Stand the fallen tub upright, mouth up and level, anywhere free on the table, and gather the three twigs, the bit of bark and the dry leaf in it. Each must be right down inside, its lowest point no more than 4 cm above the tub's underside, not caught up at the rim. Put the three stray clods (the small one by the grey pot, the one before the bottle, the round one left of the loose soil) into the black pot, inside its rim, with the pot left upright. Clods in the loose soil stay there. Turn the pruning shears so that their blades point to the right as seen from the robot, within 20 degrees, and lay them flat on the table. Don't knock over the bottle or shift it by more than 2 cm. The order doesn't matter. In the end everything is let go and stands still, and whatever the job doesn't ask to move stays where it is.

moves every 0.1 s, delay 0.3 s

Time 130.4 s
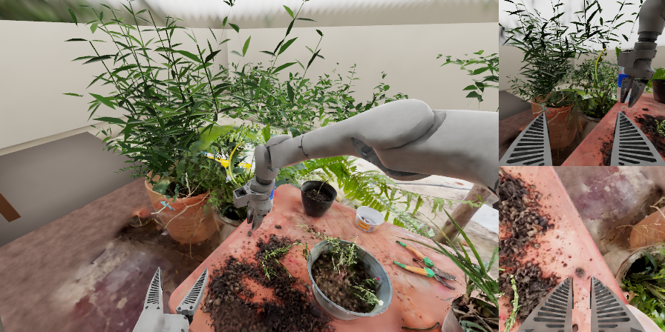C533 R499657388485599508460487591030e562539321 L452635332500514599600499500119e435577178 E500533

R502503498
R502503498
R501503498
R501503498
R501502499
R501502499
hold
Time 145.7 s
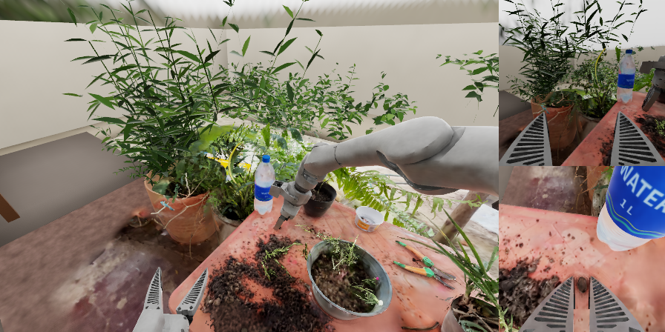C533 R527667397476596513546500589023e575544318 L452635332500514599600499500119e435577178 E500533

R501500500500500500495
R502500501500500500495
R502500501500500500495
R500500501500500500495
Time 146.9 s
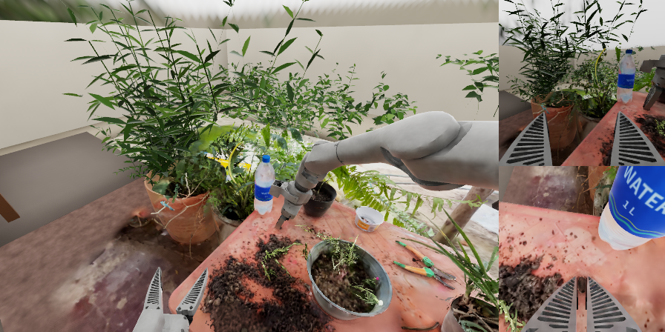C533 R527665396476596513545499589014e576541318 L452635332500514599600499500119e435577178 E500533

R498491503
R498496502
R498497501
R498497502
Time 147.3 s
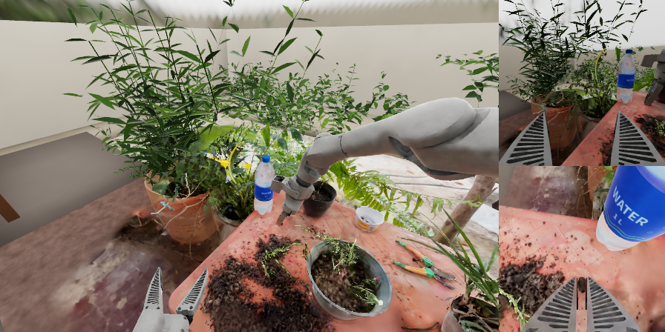C533 R528660396477596513545499589014e578537319 L452635332500514599600499500119e435577178 E500533

R497497502
R497498502
R498498501
R498498501
hold
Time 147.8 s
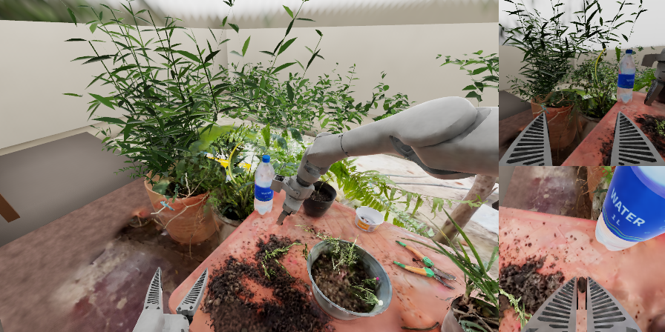C533 R528659396476596513545499589014e578537319 L452635332500514599600499500119e435577178 E500533

hold
hold
R514483512501500498500e502492501
R545441536504500495500e509471501
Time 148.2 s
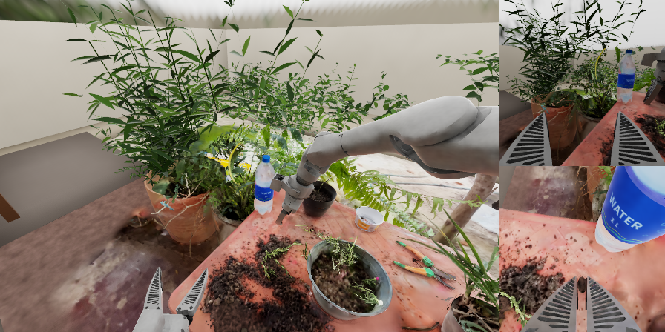C533 R527659397476596513546499589014e578535319 L452635332500514599600499500119e435577178 E500533

R572405553507501493500e516455498
R567413545507502493500e515459497
R536456522504501496500e507480498
R513489506
R507501501
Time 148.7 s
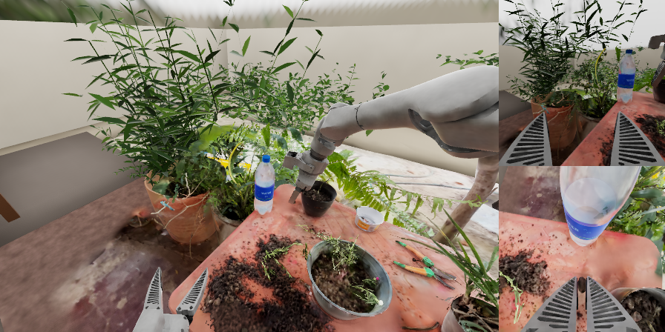C533 R544635409481597518546493589014e581527319 L452635332500514599600499500119e435577178 E500533

R506501501
R505502500
R504503500
R502502500
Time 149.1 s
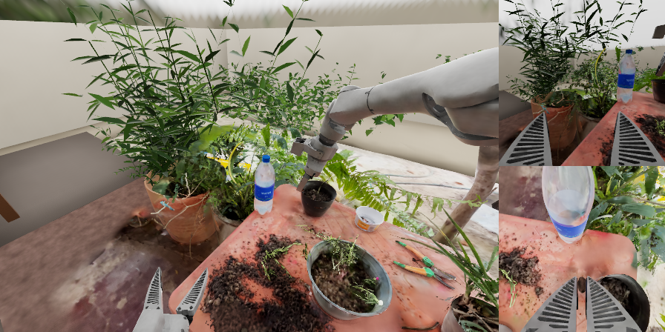C533 R549628412483597520546490588014e583522318 L452635332500514599600499500119e435577178 E500533

R502501500
R501502499
hold
R506503503501499498500e500502500
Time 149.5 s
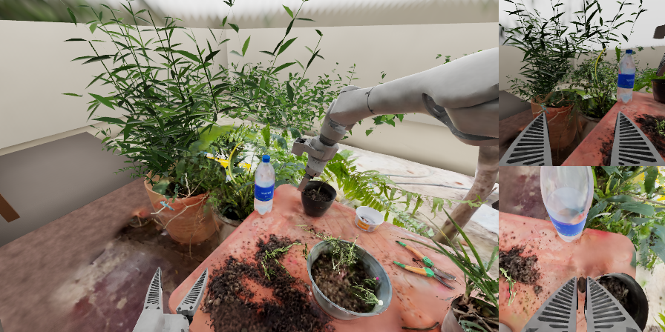C533 R550628412484597520546489588014e583522318 L452635332500514599600499500119e435577178 E500533

R520508512505495492500e501504500
R533512521509490486500e502505500
R534514523510486484500e503506499
R527511521509486485500e503506499
R515508513506490490500e502505500
R505505504502496497500e501503500
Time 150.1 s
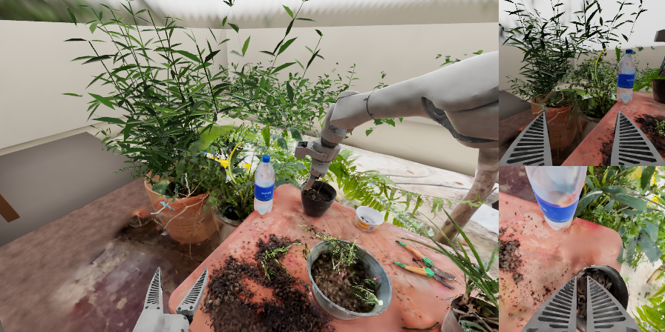C533 R560630419496596528534475591014e583523318 L452635332500514599600499500119e435577178 E500533

R500502500
hold
hold
hold
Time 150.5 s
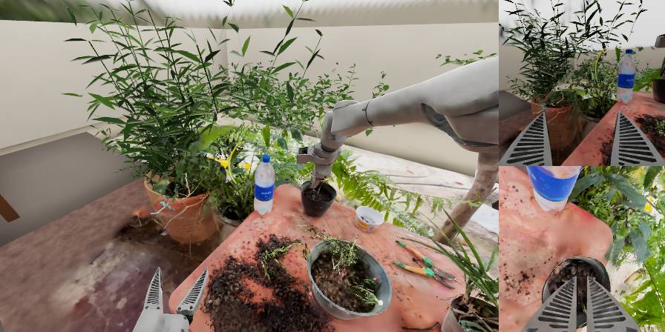C533 R565632424503594535520465592014e584524318 L452635332500514599600499500119e435577178 E500533

hold
R500507500
R500513500
R499517499
R498517499
R498517499
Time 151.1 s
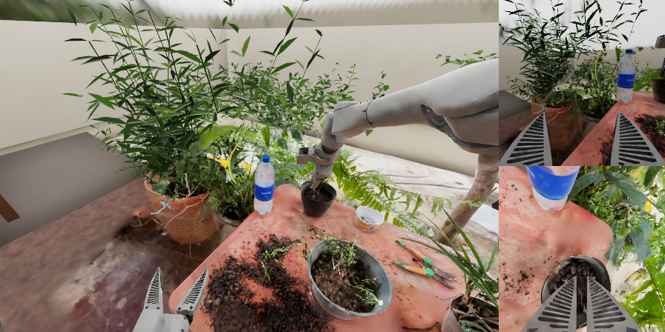C533 R566634424503594535520465592014e584525318 L452635332500514599600499500119e435577178 E500533

R497514500
R497508500500500500514
R497503501500500500513
R497500501500500500508
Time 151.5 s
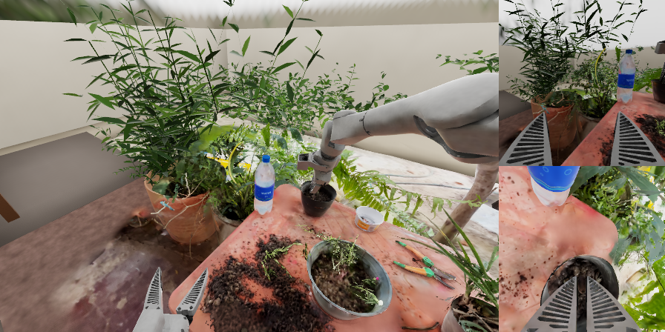C533 R567640423503594534520466592014e584529318 L452635332500514599600499500119e435577178 E500533

R497500500
R497500500
R497500500
R498494500
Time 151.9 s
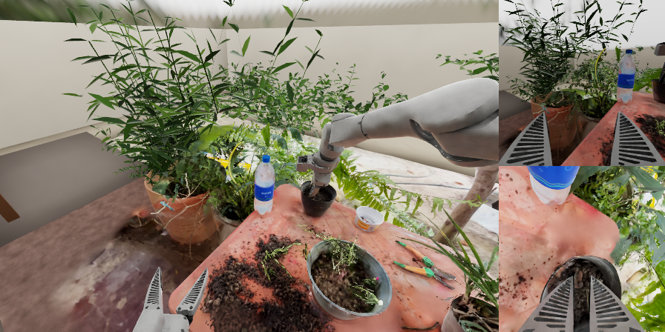C533 R566641424504594535520465592026e583530318 L452635332500514599600499500119e435577178 E500533

R499488500
R499483501
R500481502
R501481502
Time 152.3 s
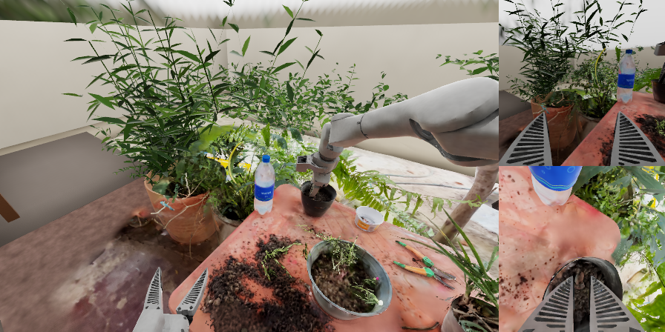C533 R566641423503594534520466592026e583530318 L452635332500514599600499500119e435577178 E500533

R501481502
R502482502
R502483501
R503483501
